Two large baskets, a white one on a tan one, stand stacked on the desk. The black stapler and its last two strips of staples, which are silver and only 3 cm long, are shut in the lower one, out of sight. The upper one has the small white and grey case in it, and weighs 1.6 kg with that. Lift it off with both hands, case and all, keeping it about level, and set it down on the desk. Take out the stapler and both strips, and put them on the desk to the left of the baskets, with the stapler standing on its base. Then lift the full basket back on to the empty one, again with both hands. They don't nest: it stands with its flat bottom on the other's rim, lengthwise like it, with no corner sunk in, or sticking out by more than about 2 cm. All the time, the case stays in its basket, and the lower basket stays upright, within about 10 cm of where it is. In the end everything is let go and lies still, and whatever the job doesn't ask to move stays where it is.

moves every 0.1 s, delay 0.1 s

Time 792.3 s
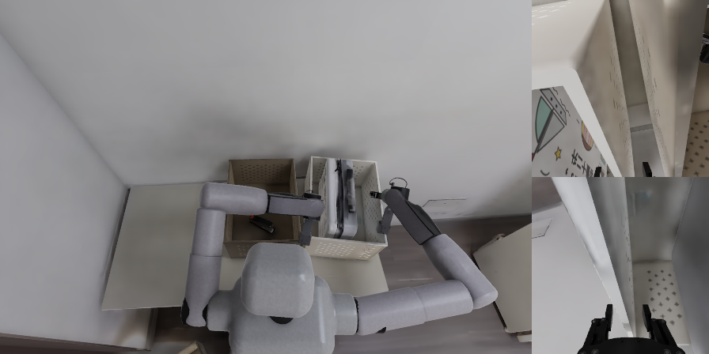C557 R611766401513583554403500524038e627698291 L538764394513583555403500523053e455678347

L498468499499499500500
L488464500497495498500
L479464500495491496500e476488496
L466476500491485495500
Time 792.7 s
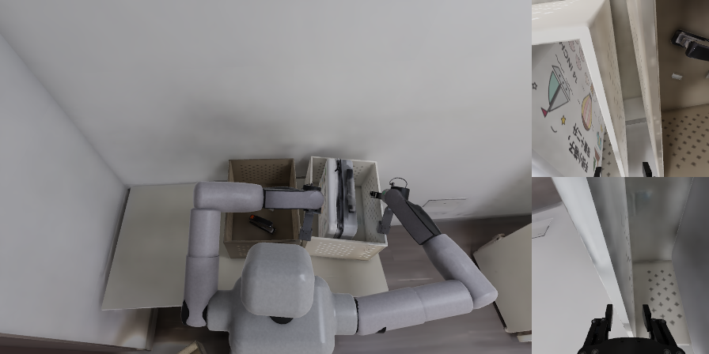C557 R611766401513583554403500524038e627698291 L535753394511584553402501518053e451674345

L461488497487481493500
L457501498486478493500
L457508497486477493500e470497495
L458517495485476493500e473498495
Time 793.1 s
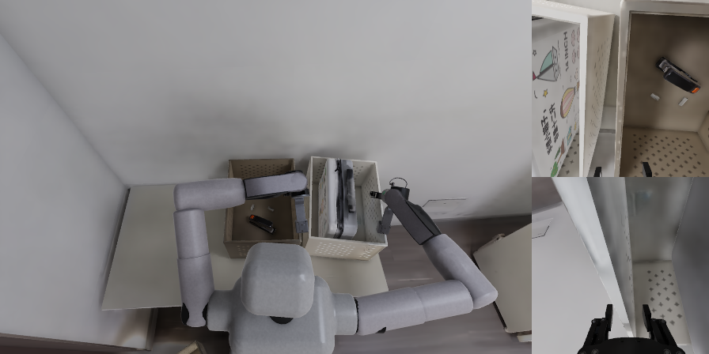C557 R611766401513583554403500524038e627698291 L517750392506593536402513484053e437673344

L457519498486476494500
L461527496485477495500
L464534493484477495500
L467539493484476495500e483514501
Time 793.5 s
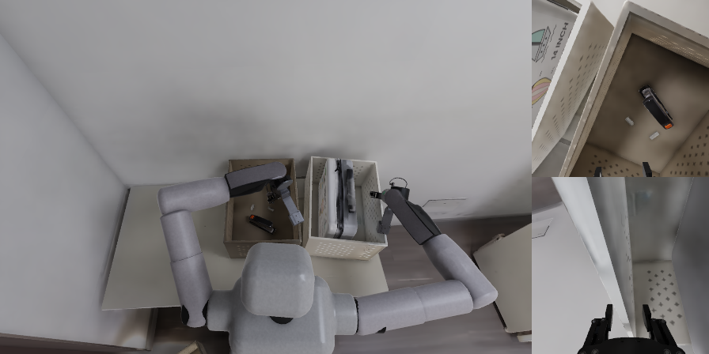C557 R611766401513583554403500524038e627698291 L503758391505598521412514454053e428676343

L468541494484475495500e484514500
L469543495485477496500
L471544494486478496500
L479541494489482497500
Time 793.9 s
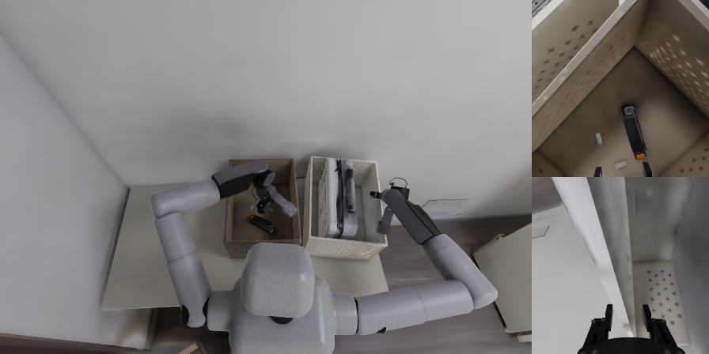C557 R611766401513583554403500524038e627698291 L490776388509600500437506422053e421684344

L485537495491487498500
L492527496494493498500
L495520498497495499500
L499509498e503500501
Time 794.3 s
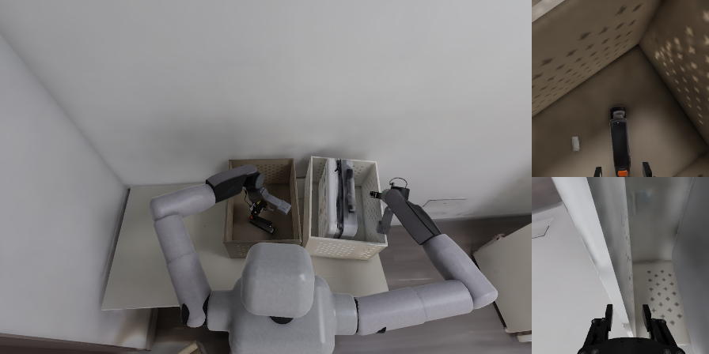C557 R611766401513583554403500524038e627698291 L486787387512599493448501415053e418690345

L500504498e503497501
hold
hold
hold
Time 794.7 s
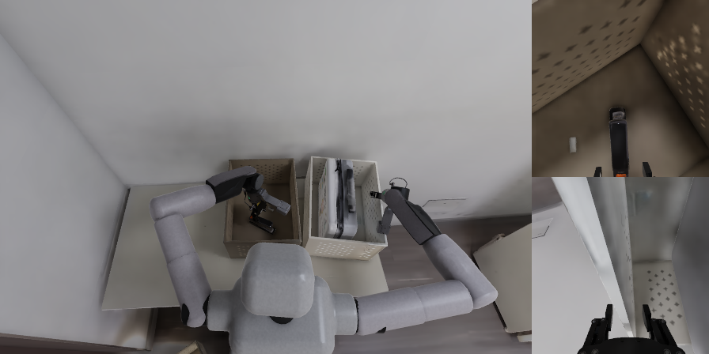C557 R611766401513583554403500524038e627698291 L486788387512599493449500414053e418691345

L501505500
L502511500
L502524499
L502534499499499500500
L500538498
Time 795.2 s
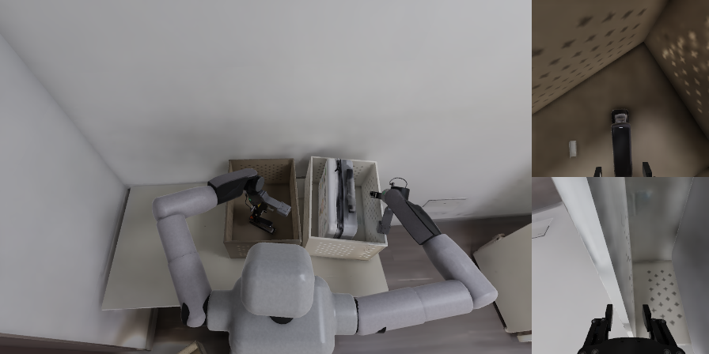C557 R611766401513583554403500524038e627698291 L487794387513599493449501414053e420693346

L500538498
L500528498
L500520498
L500509499
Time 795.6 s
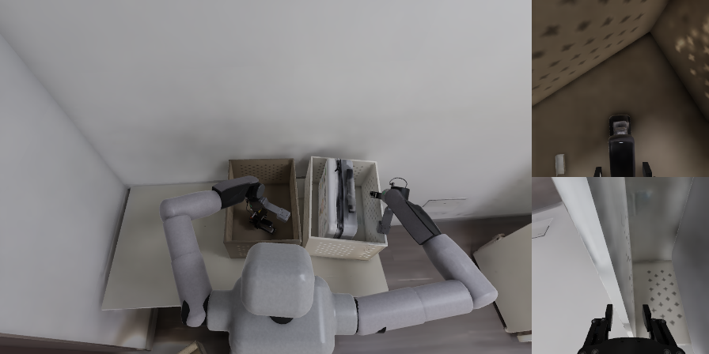C557 R611766401513583554403500524038e627698291 L487806387513599493450500414053e422700348

L500504499
hold
hold
hold
L500501499500500500460
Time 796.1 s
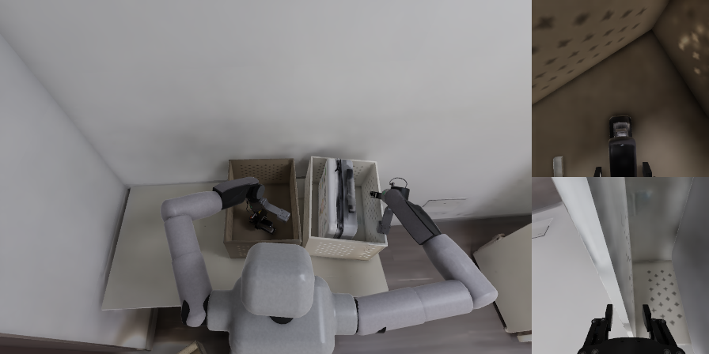C557 R611766401513583554403500524038e627698291 L487808387513599493450500414053e423701348

L500500499500500500460
L500500499500500500460
L500500499500500500472
L500500500500499500472
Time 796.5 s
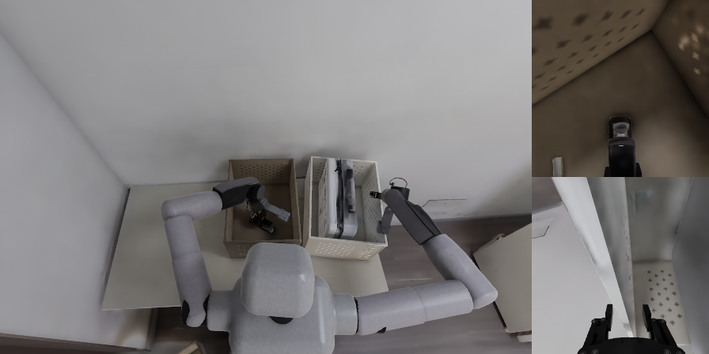C557 R611766401513583554403500524038e627698291 L487808387513599493449500414029e423701348

L500500500500499500472
hold
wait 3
L500494500501501500490
L501489501501503500490
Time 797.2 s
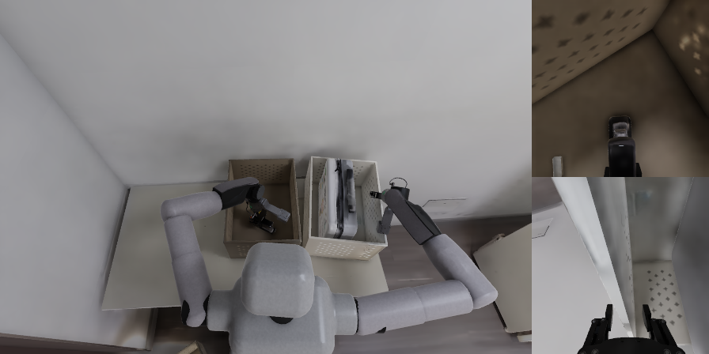C557 R611766401513583554403500524038e627698291 L487808387513599493450500413029e422701348

L501475504502506500490
L501465507504509500490
L498451511507514500490
L494442512508518500490
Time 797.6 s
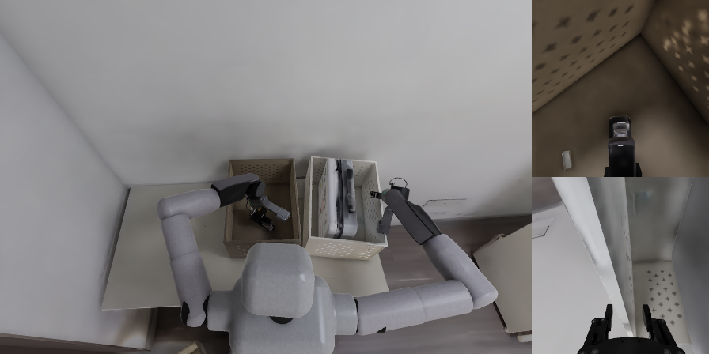C557 R611766401513583554403500524038e627698291 L486796388511599495439503421029e420693346

L488436515510521500490e481470485
L484435516511522500490e478472481
L480436515511521499490
L476436515512521499490
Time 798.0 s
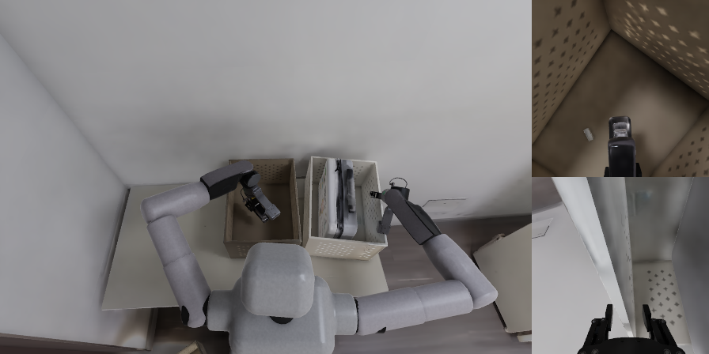C557 R611766401513583554403500524038e627698291 L481775392510599503420510441029e413684341

L471438514513521500490
L468440514513520500490
L462445513513519500490
L456449512513518500490
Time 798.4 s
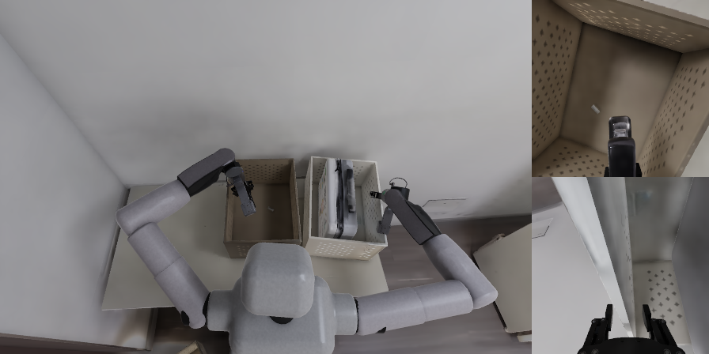C557 R611766401513583554403500524038e627698291 L466749397514597518405518475029e401677328

L452460510513517500490e471497466
L451469510513517501490e473503468
L451490507509515503490
L454506507507514503490
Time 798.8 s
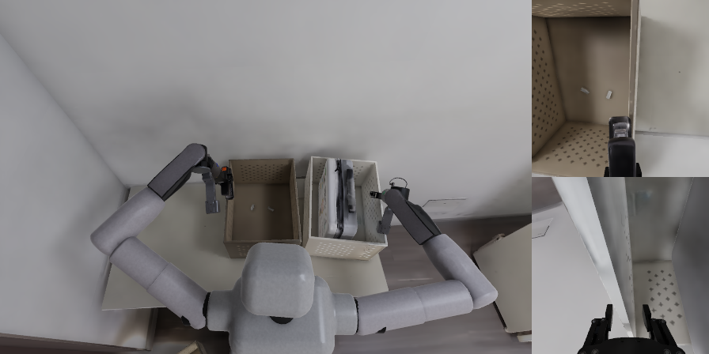C557 R611766401513583554403500524038e627698291 L449738400517594528402518500029e392678318

L458529505503513506490
L462544503499513508490
L472555502493512509490
L477559502489509510490
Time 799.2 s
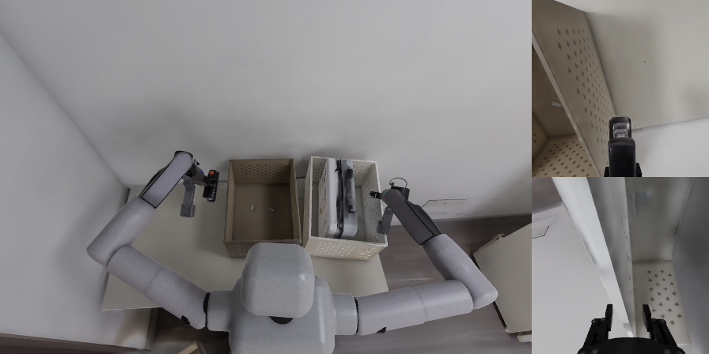C557 R611766401513583554403500524038e627698291 L433751402513595528402507521029e387686316

L483559499488509511490
L484555497488510512490
L490550500492511508490e521505526
L492547504496511505490
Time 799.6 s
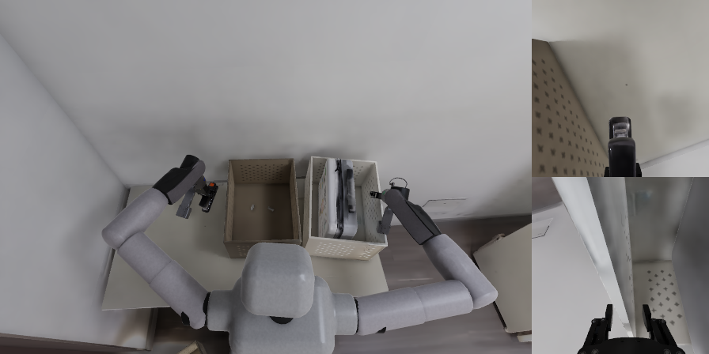C557 R611766401513583554403500524038e627698291 L427774402503599512406499535029e395685326

L492538511497503502490
L491531517497496501490
L484523511493499502490
L478520499487504504490
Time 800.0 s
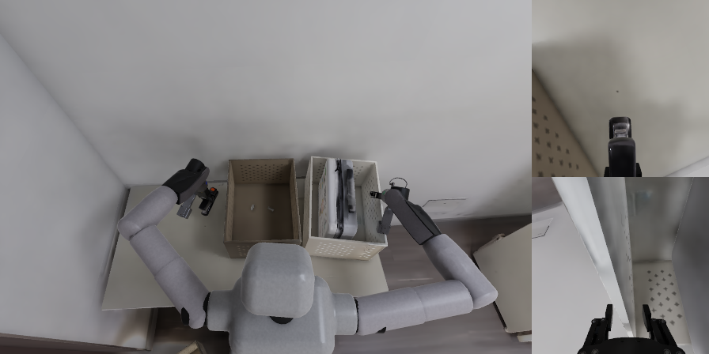C557 R611766401513583554403500524038e627698291 L423788406501600506408499539029e402691335

L482523502489513504490
L490528510493520504490
L497530514496520504490
L501529518498518504490e532535517
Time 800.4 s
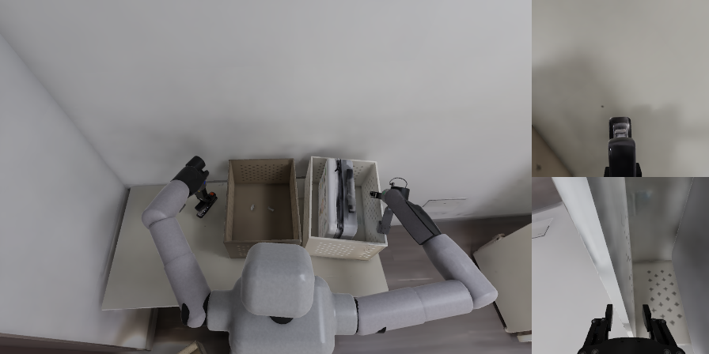C557 R611766401513583554403500524038e627698291 L419798408498600493418502558029e414697344

L501524514498512504490e525535511
L503522508498505502490
L501515505498502502490
L498509503499501503490
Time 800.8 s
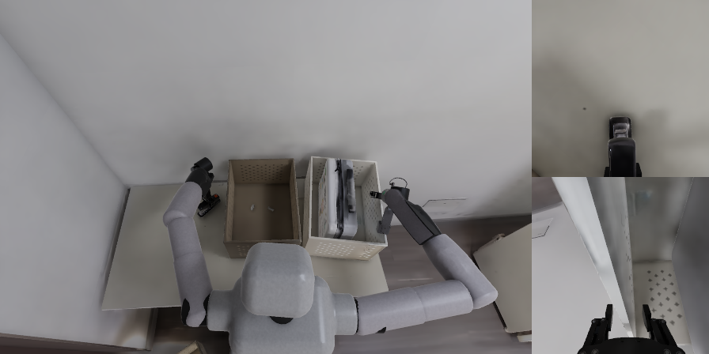C557 R611766401513583554403500524038e627698291 L419808412493599490428501570029e424708349

L497503503
L498500502
hold
hold
